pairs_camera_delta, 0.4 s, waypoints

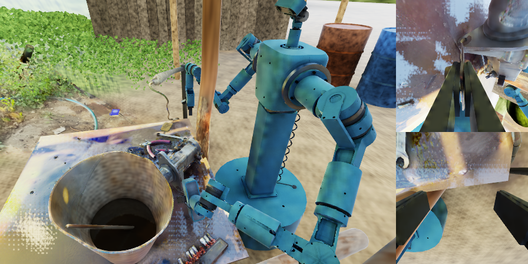R -55 -144 1455, -1 82 57, -12 -57 81, 72. L -42 262 914, -21 10 97, -23 -97 6, 3. Camera 835, 0 -83 -56

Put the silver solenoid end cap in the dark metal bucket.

R: position x=+0 y=+0 z=+0 | L: position x=+5 y=-125 z=-92 rotation rx=+8.6 ry=+1.2 rz=-4.9 grip=-3
